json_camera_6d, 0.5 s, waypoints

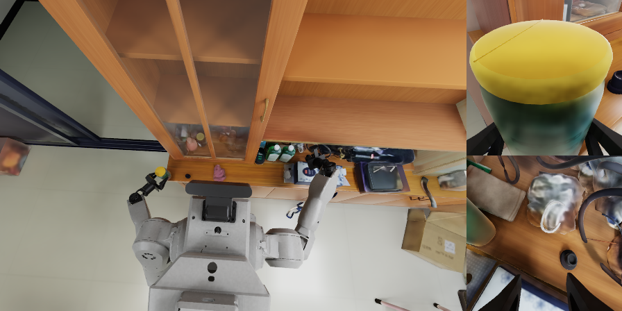R 468 13 1227, -15 -29 94, 93 -37 3, 39. L -451 127 1285, 60 -63 50, 79 58 -21, 67. Camera 1274, 0 -34 -94
{"right": {"position": [0.468, 0.013, 1.227], "rotation": [-0.344, -0.880, -0.329, 0.927, -0.375, 0.033], "gripper": 0.039}, "left": {"position": [-0.451, 0.127, 1.285], "rotation": [0.165, -0.520, -0.838, 0.786, 0.582, -0.206], "gripper": 0.067}}

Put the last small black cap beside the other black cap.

{"right": {"position": [0.357, 0.079, 1.205], "rotation": [-0.534, -0.789, -0.303, 0.810, -0.581, 0.082], "gripper": 0.066}, "left": {"position": [-0.452, 0.127, 1.285], "rotation": [0.167, -0.519, -0.838, 0.786, 0.583, -0.204], "gripper": 0.026}}
